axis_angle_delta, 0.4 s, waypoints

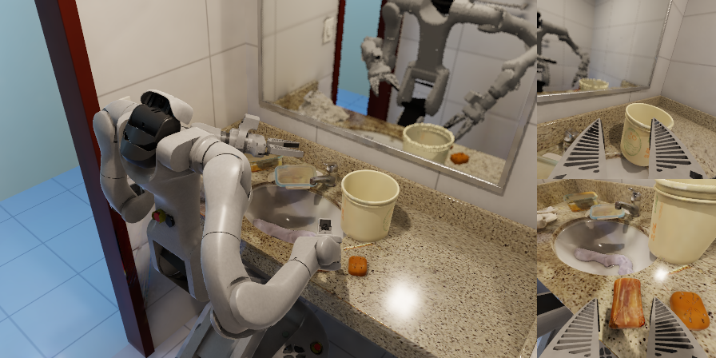R 305 -274 66, 58 41 -70, 57 -82 -1, 85. L 491 -33 273, 68 -71 -19, -68 -70 19, 81. Camera -623 -839 1087, 63 53 -56, 64 -77 0

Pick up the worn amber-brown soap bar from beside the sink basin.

right position: 0.0 -0.2 -0.1; rotation: -0.99 -0.04 -0.14 0.4; gripper: 8.7
left position: 0.0 0.0 0.0; rotation: 0.30 0.95 0.00 0.1; gripper: 8.2
